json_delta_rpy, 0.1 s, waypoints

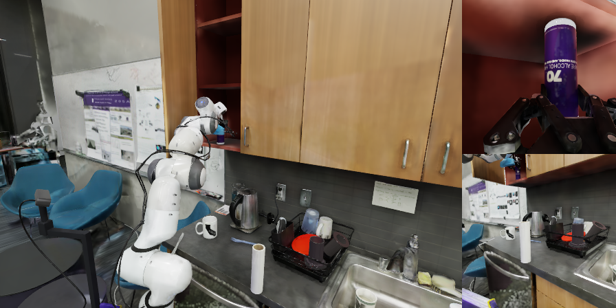R 826 59 629, 89 3 -46, -4 100 -1, 47. Camera -590 -442 794, 93 29 -22, 29 -96 0

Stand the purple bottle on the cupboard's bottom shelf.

{"arm": {"position": {"x": -0.2, "y": -0.1, "z": -3.2}, "rotation": {"roll": 0.4, "pitch": 0.6, "yaw": -1.3}, "grip": 0.86}}
